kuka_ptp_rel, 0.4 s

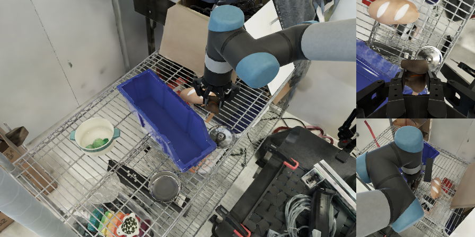R joints -200 -72 110 -128 -90 40, 556 -57 169, 0 0 -100, -86 -50 0, 33. Camera 262 404 825, 40 -42 -81, -72 -69 0

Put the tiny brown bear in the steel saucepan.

PTP_REL {A1 18.84, A2 -1.45, A3 -0.03, A4 1.51, A5 0.08, A6 18.84}
GRIP(17.3)
